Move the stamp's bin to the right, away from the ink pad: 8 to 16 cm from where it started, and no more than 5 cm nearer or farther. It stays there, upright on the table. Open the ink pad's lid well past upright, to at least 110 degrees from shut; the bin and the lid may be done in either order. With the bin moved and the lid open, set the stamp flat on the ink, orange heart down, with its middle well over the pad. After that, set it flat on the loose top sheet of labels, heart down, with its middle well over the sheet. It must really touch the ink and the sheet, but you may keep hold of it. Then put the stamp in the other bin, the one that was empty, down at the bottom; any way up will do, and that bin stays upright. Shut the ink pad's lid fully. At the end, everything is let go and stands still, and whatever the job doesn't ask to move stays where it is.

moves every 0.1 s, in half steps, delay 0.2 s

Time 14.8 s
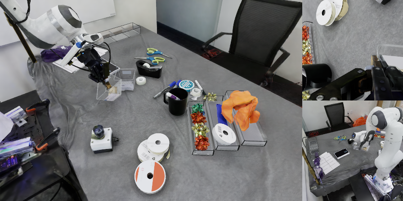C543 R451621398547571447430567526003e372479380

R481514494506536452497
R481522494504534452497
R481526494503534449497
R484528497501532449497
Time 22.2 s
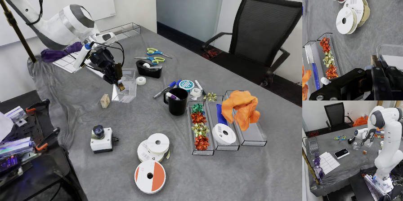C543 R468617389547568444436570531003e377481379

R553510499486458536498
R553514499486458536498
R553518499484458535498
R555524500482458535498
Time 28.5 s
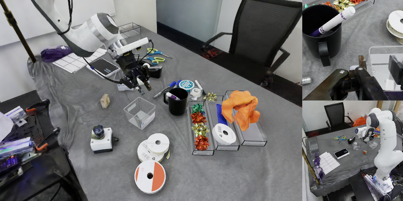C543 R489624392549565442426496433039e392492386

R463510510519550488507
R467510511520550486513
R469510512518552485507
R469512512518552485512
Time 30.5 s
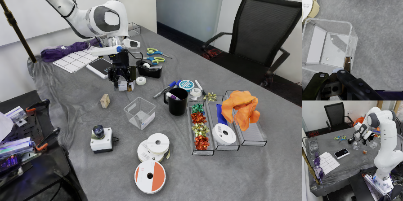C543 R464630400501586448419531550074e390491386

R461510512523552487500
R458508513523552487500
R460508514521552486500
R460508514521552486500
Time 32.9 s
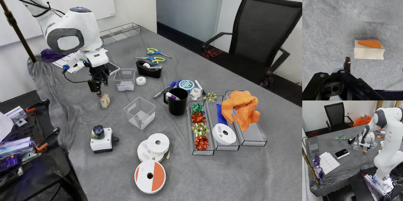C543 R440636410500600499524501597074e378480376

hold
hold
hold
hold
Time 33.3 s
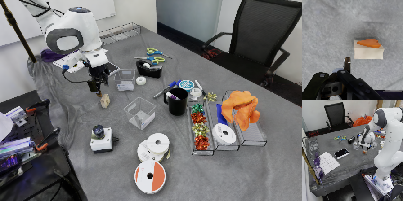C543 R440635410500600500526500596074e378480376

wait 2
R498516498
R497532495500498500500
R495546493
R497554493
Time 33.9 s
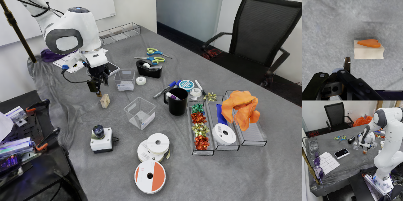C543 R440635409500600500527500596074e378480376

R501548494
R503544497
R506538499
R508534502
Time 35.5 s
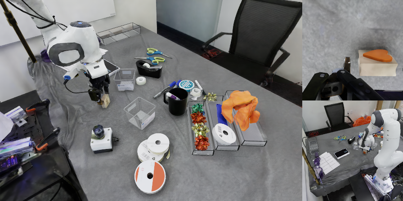C543 R439647408500600500527500596074e386486380

hold
hold
R498496498
R498496498
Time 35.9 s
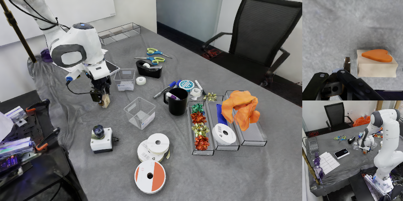C543 R439648409500600500526500597074e387487381

R498496498
R498496498
R498496498
R498496498
R498496498
R498496498
R498496498
R498496498
R498496498
R498498498
R497498497
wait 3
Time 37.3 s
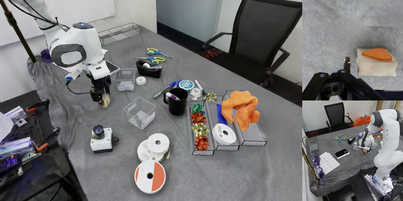C543 R439648408500600500526500597074e387487380

hold
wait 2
R500500500500498500460
R500500500500498500460
R500500500500498500460
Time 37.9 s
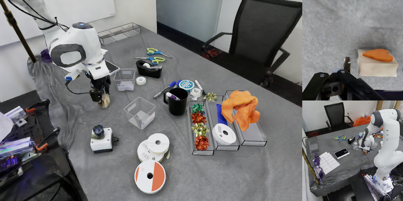C543 R439648408500600500526500597072e387486380

R500500500500500500460
R500500500500500500460
R500502500500500500460
R500502500500500500460
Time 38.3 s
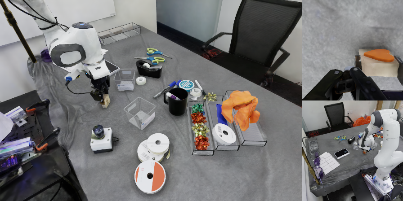C543 R439648408500600500525500597049e387486380

R502502500500500500460
R502502500
R502502500
R502502500
R502502500
R500480500
R500458500
R498450498500488500490
R493448494500478502490
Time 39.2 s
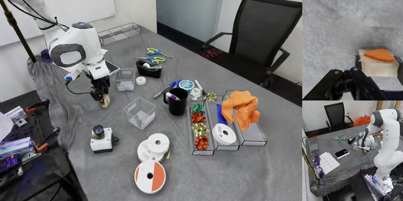C543 R440647408501600500525500597049e386486379

R486462489499464504490
R480476487497456503490
R479486485497450503490
R478492487497448503490
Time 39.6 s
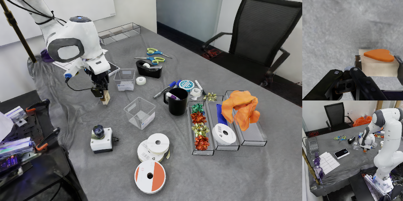C543 R440641408501600501511499599049e383483377

R480494487497446503490
R482494488498446502490
R484492488498444502490
R484492488498444502490
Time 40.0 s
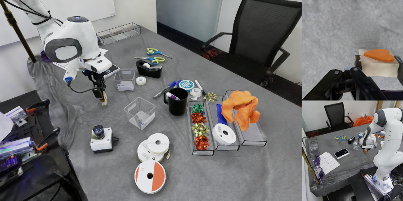C543 R439641406501600501488499599049e383482375

R486492489498446502490
R486492489498446500490
R486492489500446500490
R486492489500444500490
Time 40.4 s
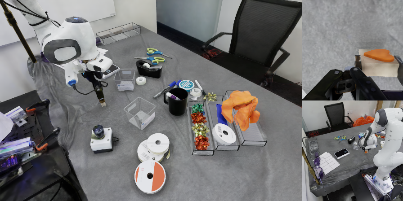C543 R437641404500600500459500591049e383482372

R488492489500444500490
R490492490500444500490
R490492492498446498490
R490492492498446498490
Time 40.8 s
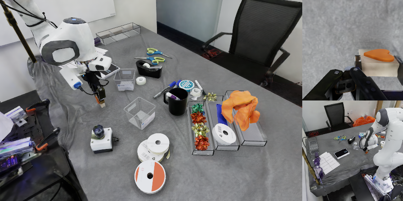C543 R436641402499600500438499578049e383481371

R488492491500446498490
R490492492500446498490
R490492490500444498490
R492492490500444498490
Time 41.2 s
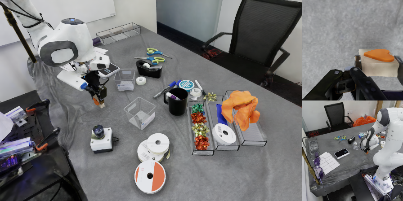C543 R434641401499600500419499559049e382481369

R493492494500460498490
R496492499500476498490
R499492504501488496490
R499492504501494496490
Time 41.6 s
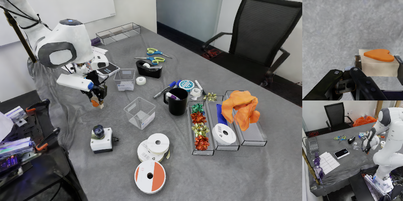C543 R433641399499600500407499537049e382480367

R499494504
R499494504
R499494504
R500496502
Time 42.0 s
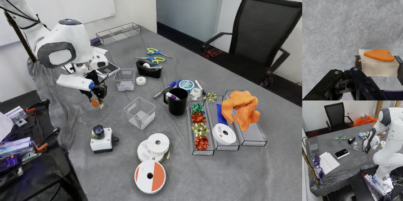C543 R433641399499600500406499535049e382480367

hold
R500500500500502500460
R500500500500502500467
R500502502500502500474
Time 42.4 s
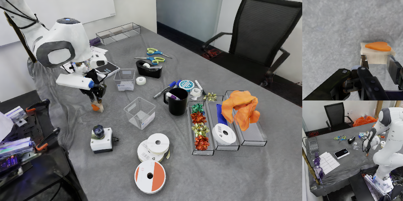C543 R433640399500600500406500534026e381480367

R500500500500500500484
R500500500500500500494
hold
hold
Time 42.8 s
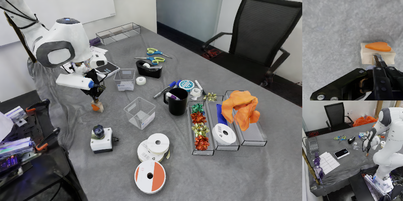C543 R433640399500600500406500534000e381480367

R500500500500500500540
R500500500500500500540
R500500500500500500540
R500500500500500500540
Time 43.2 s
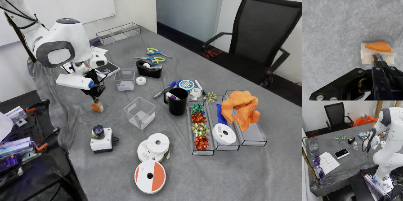C543 R433640399500600500406500534007e381480366

R500500500500500500540
R500500500500500500540
R500500500500500500536
R500500500500500500526
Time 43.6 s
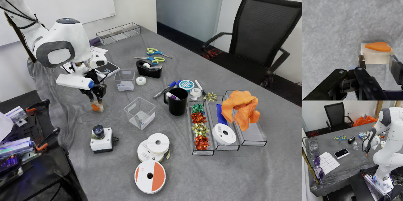C543 R433640399500600500406500534044e381480366

R500500500500500500517
R500500500500500500508
hold
hold
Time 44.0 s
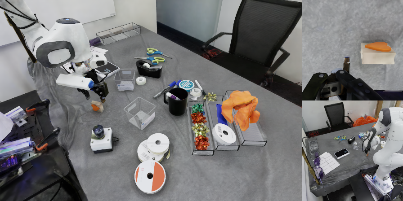C543 R433640399500600500406500534075e381480366

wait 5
R496514501
R489526502500498502500
R489528502
R491534502
R497536505
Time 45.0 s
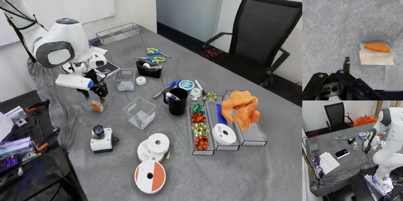C543 R432641399501600500406500533075e382480367

R499538506
R501532506
R503530505
R507530506
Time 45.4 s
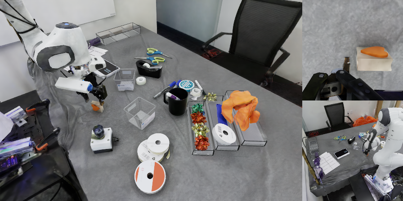C543 R430644399500600500406500533075e384482367

R509532506
R511534506
R511528506
R511524505
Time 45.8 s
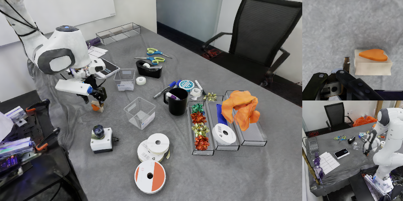C543 R430646399500600501406500533075e386483368

R511518505
R511516505
R511514505
R509514504
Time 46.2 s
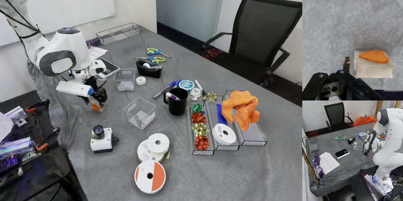C543 R430648399500600501406499533075e388484369

R507514504
R505510503
R503506503
hold
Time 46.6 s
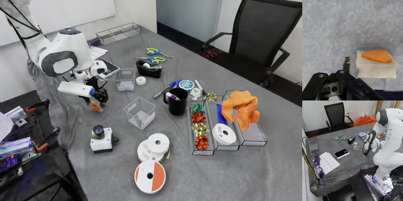C543 R431649399500600500406500533075e389485370

hold
hold
hold
hold
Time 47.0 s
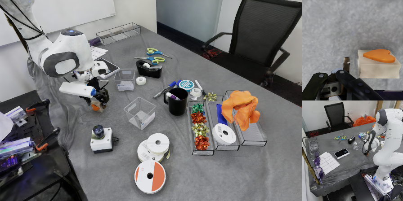C543 R431649400500600500406500533075e390486371

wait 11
R497500497
R497500497
hold
hold
hold
hold
R500500500500500500460
R500500500500500500460
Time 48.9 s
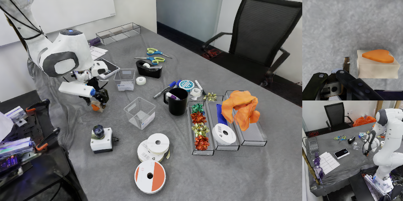C543 R431649400499600500406500533075e389485370

R500500500500500500460
R500500500500500500460
R500500500500500500460
R500500500500500500460
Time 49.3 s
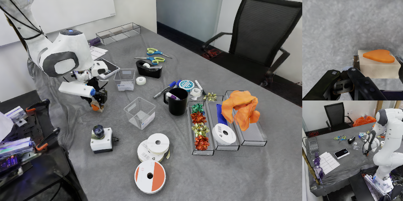C543 R431649400500600500406500533049e389485370

R500500500500500500460
R500500500500500500460
hold
hold
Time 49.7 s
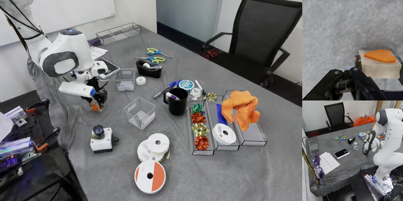C543 R431649400500600500406500533049e389485370

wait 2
R500478500
R500456500500498500490
R499450496500488500490
R496452489498476502490
R492466482498462502490
R490480481498452502490
R488492481497446503490
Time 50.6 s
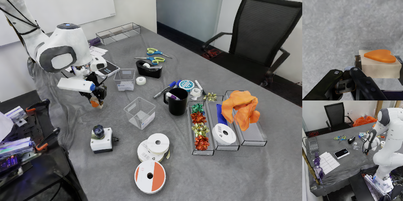C543 R432643400501600501403501525049e385482367

R490498481497444503490
R492500482497442503490
R494500482497440503490
R494498482498440502490
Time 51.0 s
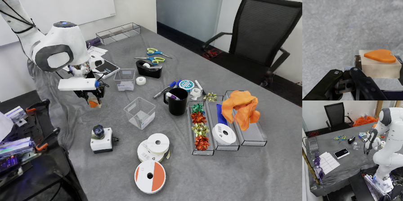C543 R430642398501600501400501501049e383480365

R496498483498440502490
R496498483498440502490
R496498483498440502490
R496498483498440502490
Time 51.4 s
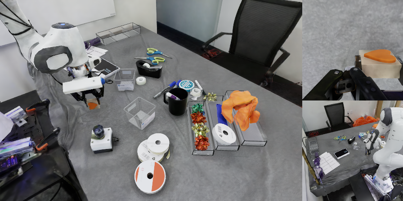C543 R429642396501600501404501473049e383480363

R496498483498440502490
R495498485498442502490
R497498485498442502490
R497508487498452502490
